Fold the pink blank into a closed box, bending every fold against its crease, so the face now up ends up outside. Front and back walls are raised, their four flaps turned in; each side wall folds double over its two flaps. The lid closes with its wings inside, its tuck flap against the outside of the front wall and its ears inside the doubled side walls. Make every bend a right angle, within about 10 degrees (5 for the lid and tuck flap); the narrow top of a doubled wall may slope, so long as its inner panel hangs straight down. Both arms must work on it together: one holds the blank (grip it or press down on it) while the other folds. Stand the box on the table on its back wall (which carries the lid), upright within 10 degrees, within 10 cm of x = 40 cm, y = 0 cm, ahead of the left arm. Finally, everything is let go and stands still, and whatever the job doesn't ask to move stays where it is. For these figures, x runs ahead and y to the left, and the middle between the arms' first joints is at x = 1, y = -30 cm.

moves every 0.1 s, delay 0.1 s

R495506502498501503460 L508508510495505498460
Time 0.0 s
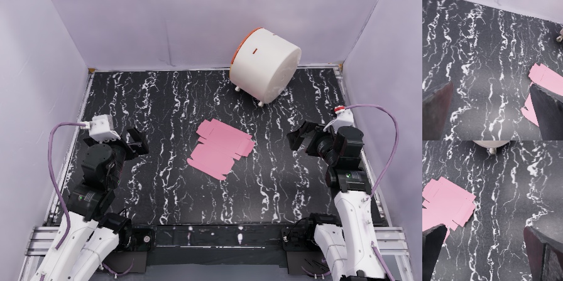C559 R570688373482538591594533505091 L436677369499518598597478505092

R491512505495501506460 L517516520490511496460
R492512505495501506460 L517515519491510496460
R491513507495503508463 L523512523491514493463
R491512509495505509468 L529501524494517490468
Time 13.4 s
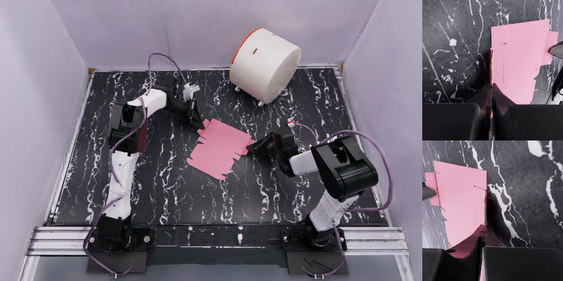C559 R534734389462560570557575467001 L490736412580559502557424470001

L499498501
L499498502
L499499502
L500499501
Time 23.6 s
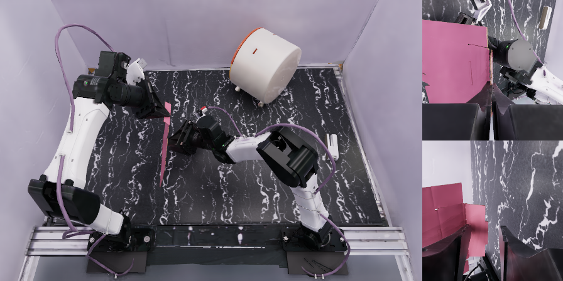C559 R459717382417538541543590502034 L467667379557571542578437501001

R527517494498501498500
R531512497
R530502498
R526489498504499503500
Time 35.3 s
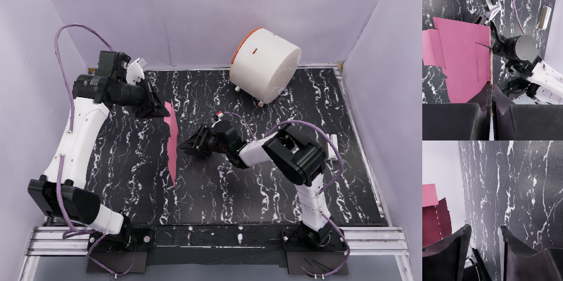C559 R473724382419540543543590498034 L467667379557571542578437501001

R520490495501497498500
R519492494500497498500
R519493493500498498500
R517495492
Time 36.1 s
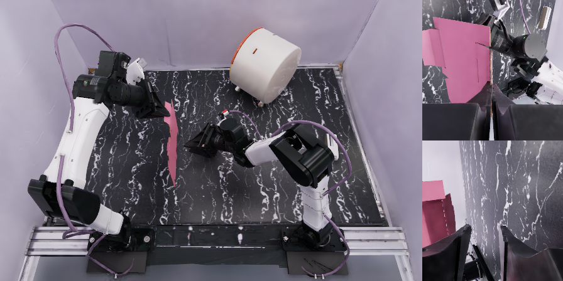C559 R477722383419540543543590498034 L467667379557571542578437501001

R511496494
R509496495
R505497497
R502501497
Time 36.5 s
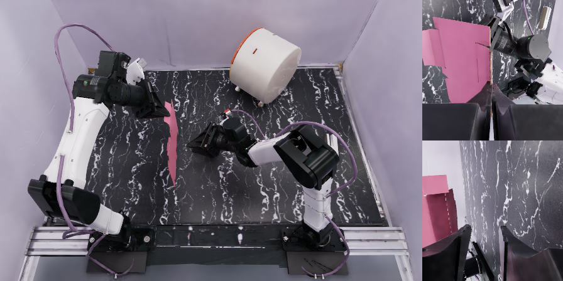C559 R480720382419540542544590499034 L467667379557571542578437501001

R501504498
R500504499
hold
hold
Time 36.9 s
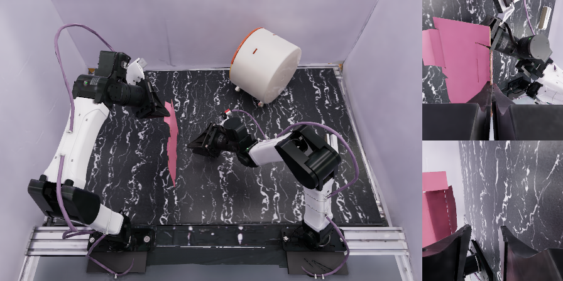C559 R480720381419541541545589499034 L467667379557571542578437501001

hold
R513501501 L492513499
R526501501 L484526499
R528500501 L482529499
R530493504 L480533498
R528488503504498503500 L483530499504503500500
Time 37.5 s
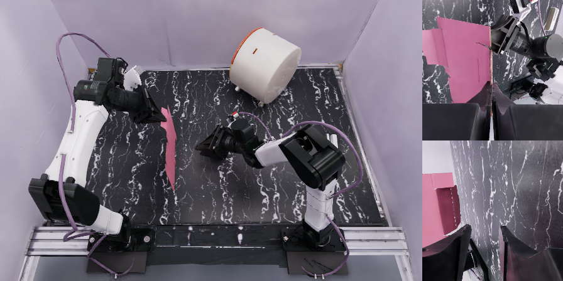C559 R489723381421544542547588495034 L462676380556573540578437506001

R524489500503497503500 L486526497505503500500
R530488499503497501500 L492522498505503500500
R533487496504497499500 L498518500506503499500
R534487494503497497500 L502514499505503499500
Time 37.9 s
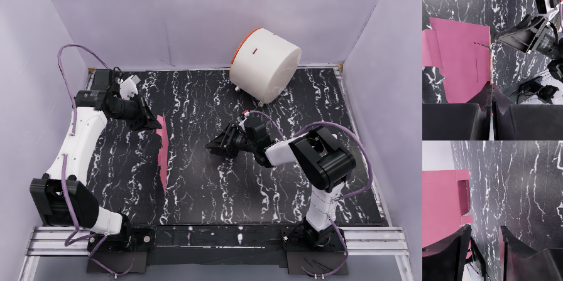C559 R499721382420543542546589497034 L458684379556573540578437505001

R537490493502497496500 L507512499505502499500
R539494492501497494500 L513509500504502500500
R537500489499497494500 L515507499504502500500
R539501488498497493500 L520505498
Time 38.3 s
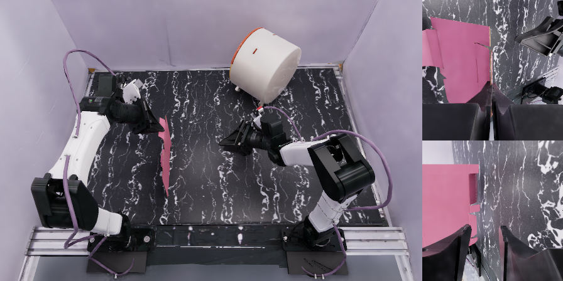C559 R512717382422544544549587500034 L461688379558571540577437501001

R540500487498496493500 L520506499
R537501487497496493500 L517506499
R539501487497496493500 L517505500501497501500
R540502485496496493500 L517506501501496501500
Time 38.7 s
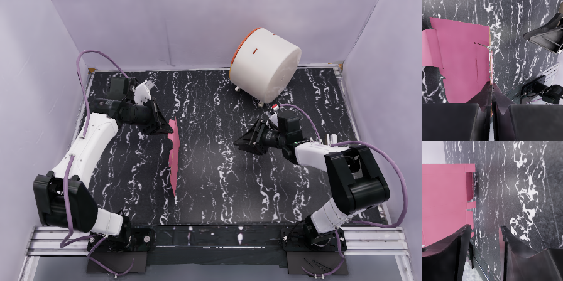C559 R524715381425549545555584500034 L468689379559570539577436499001

R536503485496496494500 L516506501501497501500
R538500486497496494500 L517508500501497501500
R538497487498495494500 L518509501501497502500
R535495489498495495500 L516510502500496502500
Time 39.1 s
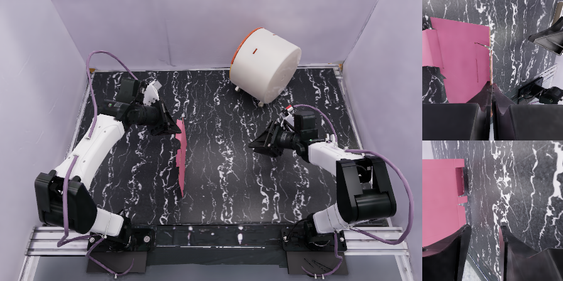C559 R537716378429555544560580498034 L474690379559570540577436499001

R536491491499495495500 L520511502500497502500
R536490491500495495500 L523514504500496502500
R533490490499495496500 L523517504499496502500
R521492491499495498500 L528520504499496502500
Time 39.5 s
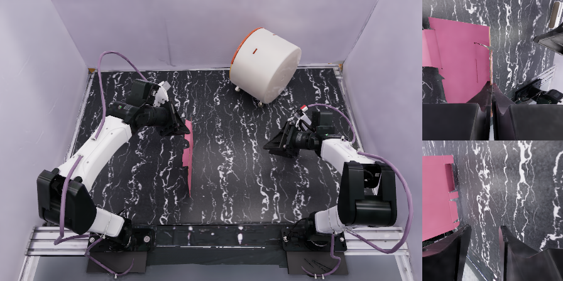C559 R551714377433559545565576497034 L482690378560569540577436497001

R506493492499494500500 L531520505499496502500
R497494494499494501500 L529519506499496502500
R496493498500496502500 L525519506500496502500
R496492501500497502500 L519517507500495502500
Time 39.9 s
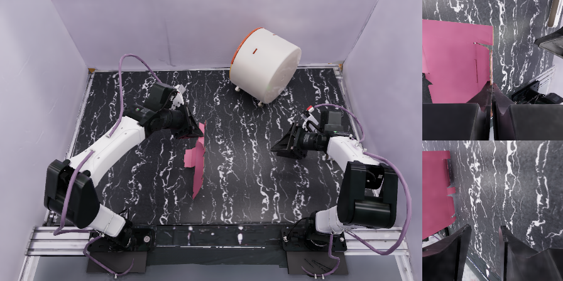C559 R553715375433561543567574498034 L491694378560570539577436497001

R496491502500498503500 L518514507501495502500
R497493502500498502500 L524518506501496502500
R497496500 L530522506501496502500
R498500499 L529524507501496504500
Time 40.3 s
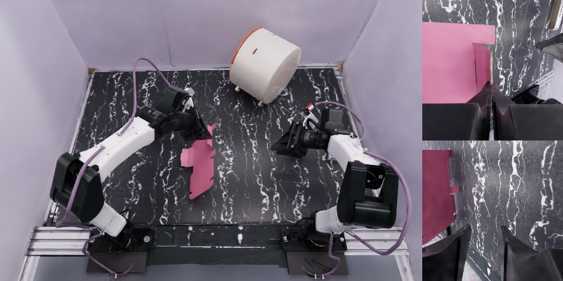C559 R553712375432560542566575500034 L498697378559571539577437499001

R499502499 L524523508502496505500
L519520510503495506500
R500502501 L518516511504495506500
L517515511504496506500
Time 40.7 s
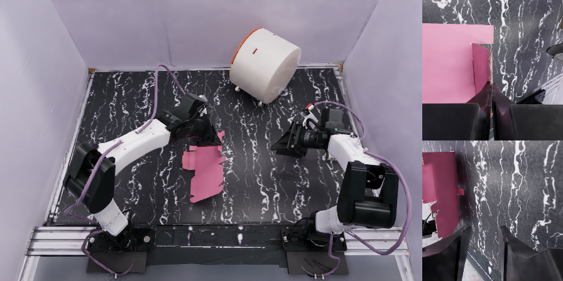C559 R552712375431560541566575500034 L507707377554575537581441500001

L516517511504496507500
L513519510504496507500
L513520510504497507500
L511521508504497508500
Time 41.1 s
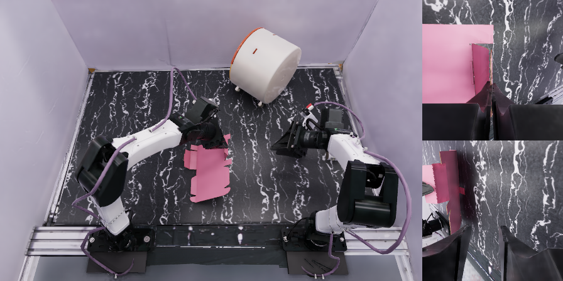C559 R552712375431560541566576500034 L511712377550578537584446500001

L509520507504497508500
L508521506504497509500
L507521505504497509500
L506519504504497509500
